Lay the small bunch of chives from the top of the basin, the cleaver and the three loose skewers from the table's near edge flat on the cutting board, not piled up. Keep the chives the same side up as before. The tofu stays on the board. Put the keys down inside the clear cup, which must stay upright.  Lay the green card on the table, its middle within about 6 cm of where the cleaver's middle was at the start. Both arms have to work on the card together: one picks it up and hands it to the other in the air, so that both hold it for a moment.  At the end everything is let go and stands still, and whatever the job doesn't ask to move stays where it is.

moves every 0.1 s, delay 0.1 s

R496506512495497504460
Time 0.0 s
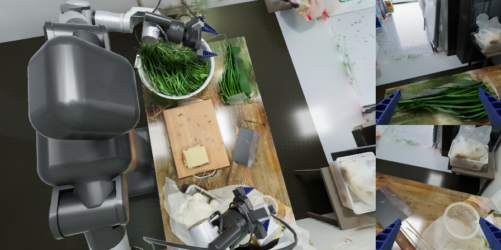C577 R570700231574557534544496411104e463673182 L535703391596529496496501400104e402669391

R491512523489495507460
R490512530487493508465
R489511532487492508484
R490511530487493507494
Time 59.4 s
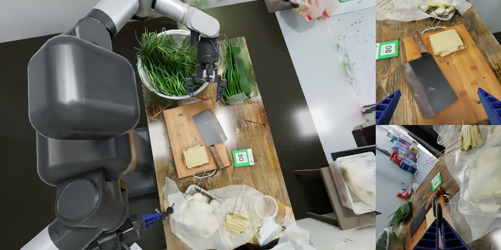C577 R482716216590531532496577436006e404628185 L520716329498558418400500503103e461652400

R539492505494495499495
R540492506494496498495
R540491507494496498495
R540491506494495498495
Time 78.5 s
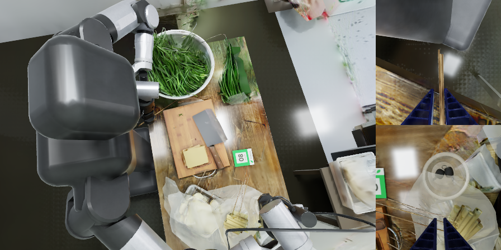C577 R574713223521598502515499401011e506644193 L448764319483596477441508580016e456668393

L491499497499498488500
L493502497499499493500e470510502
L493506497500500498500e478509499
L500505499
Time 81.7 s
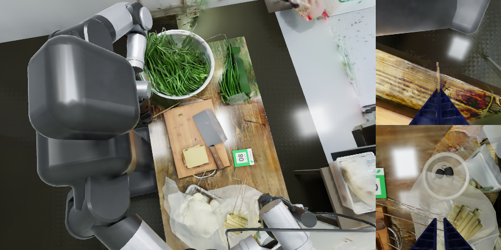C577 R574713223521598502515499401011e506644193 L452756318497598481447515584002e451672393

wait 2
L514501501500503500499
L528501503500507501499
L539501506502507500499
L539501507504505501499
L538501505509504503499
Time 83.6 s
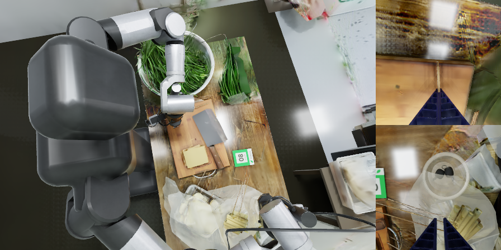C577 R574713223521598502515499401011e506644193 L480758323480598507462485591002e484659375

L507504501e512489489
L506503502
L502501502
hold
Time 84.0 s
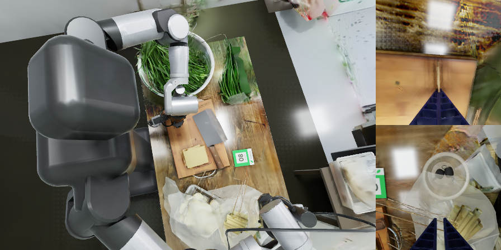C577 R574713223521598502515499401011e506644193 L482759323478597509462483591002e487657372

hold
L501500500500500501515
L501500500500500501515
L502501500500499500510
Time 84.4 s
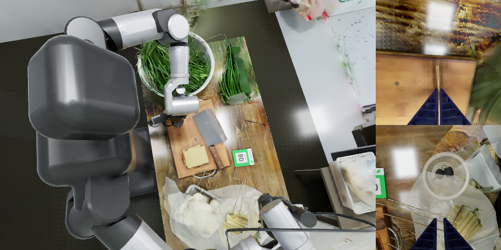C577 R574713223521598502515499401011e506644193 L482759323477597509462483591009e487657372

hold
hold
hold
hold
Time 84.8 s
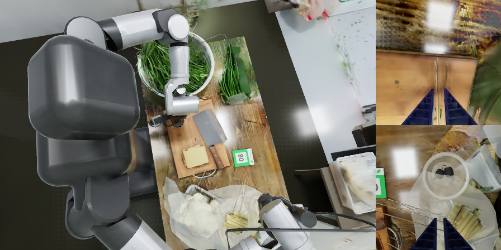C577 R574713223521598502515499401011e506644193 L483759323477597509462483591015e487657372

hold
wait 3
L501486499502499497515
L503473499503499494515
L504470502502493495509
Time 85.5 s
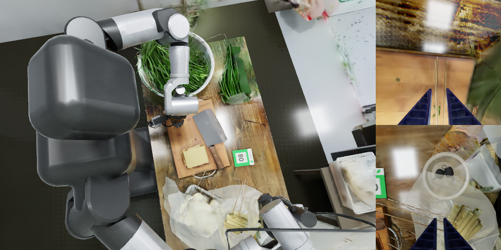C577 R574713223521598502515499401011e506644193 L482757323478597510460482590021e487656372

L503473508502486496500e505473509
L503475510502483496500e504470510
L503475510502483496500
L502476510501483497500
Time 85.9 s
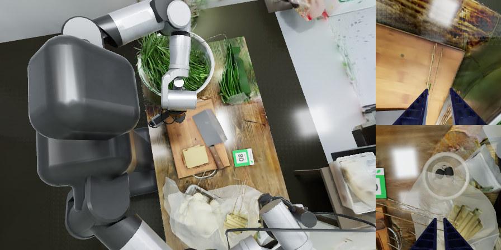C577 R574713223521598502515499401011e506644193 L484744326484598509440483578030e489645375

L503475509501483497500
L503476510502483497500e499473509
L503478510502483497500e499470507
L503481513502483497500
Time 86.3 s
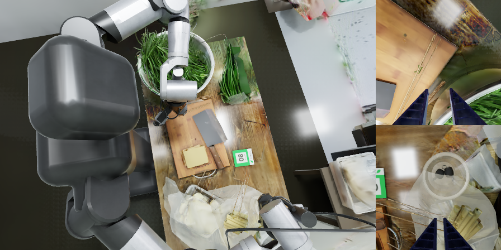C577 R574713223521598502515499401011e506644193 L485735329485599507421484559030e487637381

L500485514501482497500
L499489515501482497500
L498492517501483497500e489484514
L496496518501482498500e488485515
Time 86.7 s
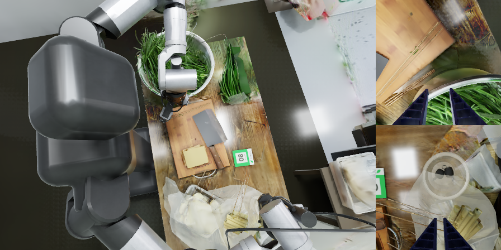C577 R574713223521598502515499401011e506644193 L485729335488599505407487535030e483631386

L495498520501482498500
L494500521501482498500
L494501521501482499500
L494501520500482499500
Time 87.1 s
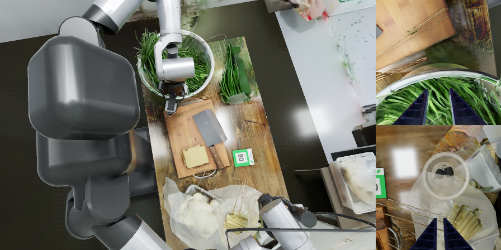C577 R574713223521598502515499401011e506644193 L484728343490599503401490509030e477627393

L494500520500482498500
L493501520501482498500
L494501520501482498500
L494501520500482498500
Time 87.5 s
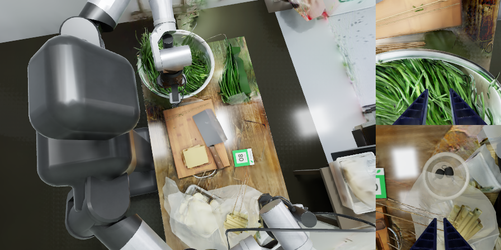C577 R574713223521598502515499401011e506644193 L482729351492600501402493482030e468625400

L494501520500481498500
L493501520501481499500
L494500520501482499500
L494500520500482498500
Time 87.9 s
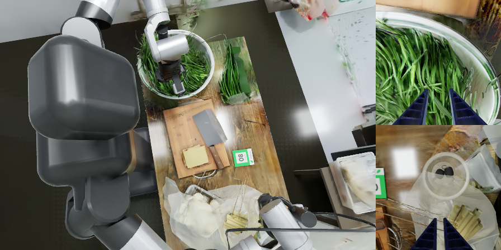C577 R574713223521598502515499401011e506644193 L480729358495600500409495458030e460623404

L494501520500482498500e474498510
L495501512501490499500
L497500510501491499500
L497500512500488499500
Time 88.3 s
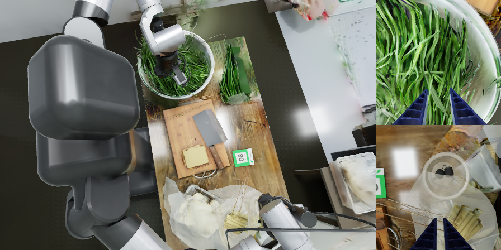C577 R574713223521598502515499401011e506644193 L478729366497600500422498438030e451622408

L496500513500488499500
L498500508500494500500
L498500506500495500500
L498501507501494499500
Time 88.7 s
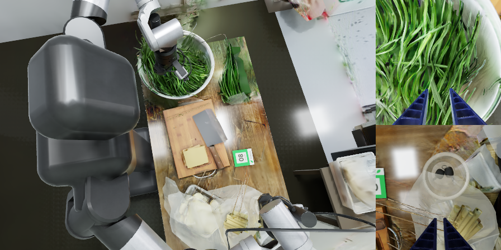C577 R574713223521598502515499401011e506644193 L477729369499600499430498428030e447620409

L497501509501493499500
L497500507500493500500
L497500507500493500500
L498500507500494499500
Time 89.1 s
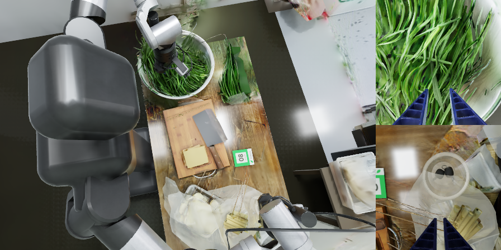C577 R574713223521598502515499401011e506644193 L477729372499600500437499423030e445619409

L499500505
L499500502
hold
hold
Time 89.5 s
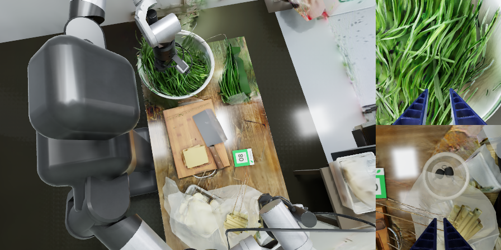C577 R574713223521598502515499401011e506644193 L477729373500600500441500420030e443619409

L497512503501499500500
L496522506501498500500
L495517504
L496514504500498501500
L497515503
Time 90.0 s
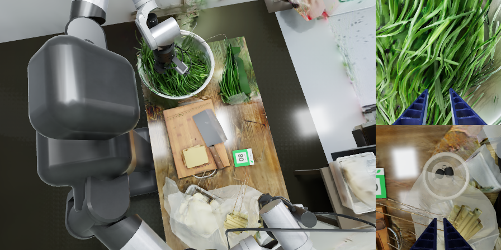C577 R574713223521598502515499401011e506644193 L476736375501600500442501418030e445622409

L497515504500498501500
L498511503
L498509502
L498508501
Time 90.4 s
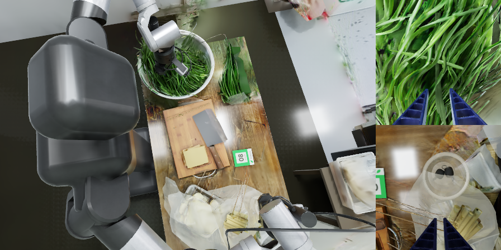C577 R574713223521598502515499401011e506644193 L475741376500600500444500417030e446625409

L499508501
L500508501e498508501
L499507500e498508501
L499506500
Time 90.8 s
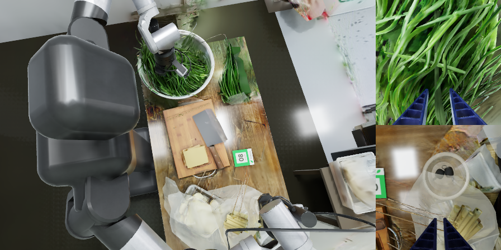C577 R574713223521598502515499401011e506644193 L475744376500600500444500417030e446627409

L500503501
hold
hold
hold
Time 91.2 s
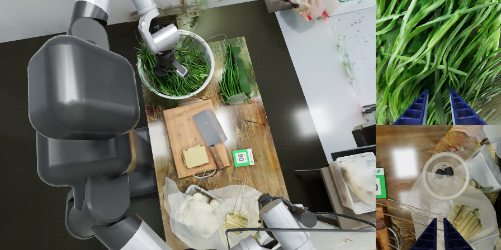C577 R574713223521598502515499401011e506644193 L475745376500600500444500417030e446628409

hold
L500500500500499500494
L500500500500499500494
L500500500500500500488
L500500500500500500488
L500500500500500500489
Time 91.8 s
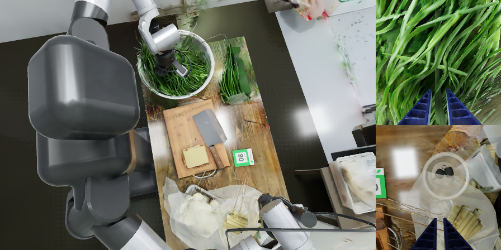C577 R574713223521598502515499401011e506644193 L475745376500600500444500417021e446628409

L500500500500500500491
L500500500500500500492
L500500500500500500493
L500500500500500500495
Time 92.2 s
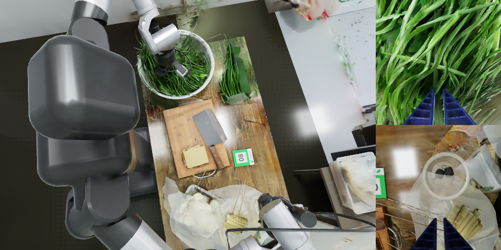C577 R574713223521598502515499401011e506644193 L475745376500600500444500417013e446628409

L500500500500500500504
hold
hold
hold
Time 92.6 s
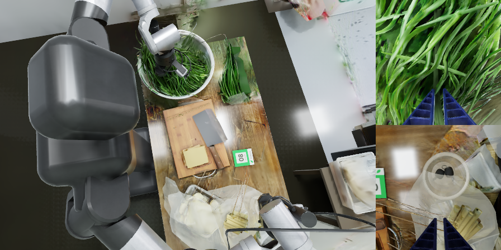C577 R574713223521598502515499401011e506644193 L475745376500600500444500417013e446627409

hold
L500486500
L500472500
L503466495
L504468490
L507477480
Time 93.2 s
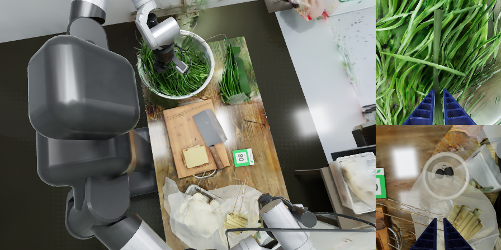C577 R574713223521598502515499401011e506644193 L475735375499600500445500416013e444623410

L510485473500500499500
L510492467
L510496467500500500500
L510498467
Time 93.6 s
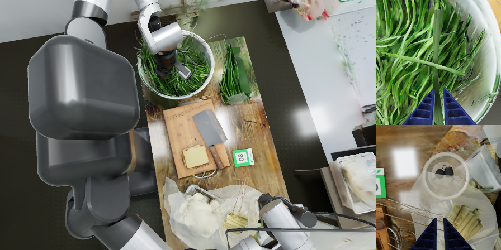C577 R574713223521598502515499401011e506644193 L478729365500600500446500416013e450624408

L511498467500500499500e527519490
L511498467e527519487
L510499467
L511499468500500500500
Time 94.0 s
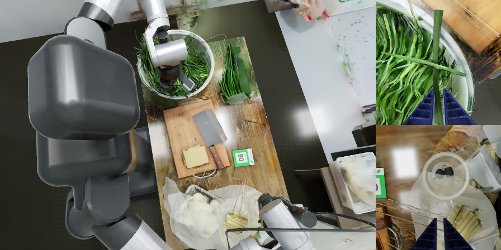C577 R574713223521598502515499401011e506644193 L483729351500600500447500415013e462631403

L511499468
L511499468500499500500
L511499469
L512501469e528503473
